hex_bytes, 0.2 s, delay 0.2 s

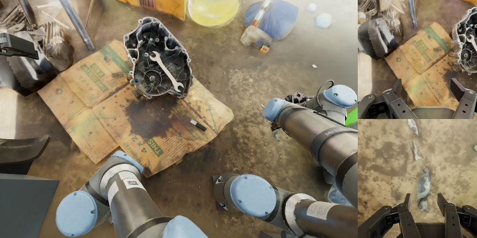R 505 714 245, 0 100 0, 100 0 7, 52. L -384 320 287, -8 87 48, 99 2 13, 88. Camera 755, 3 93 37, 100 -3 0

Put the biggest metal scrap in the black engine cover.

80F803833800800800607800800800800800800000
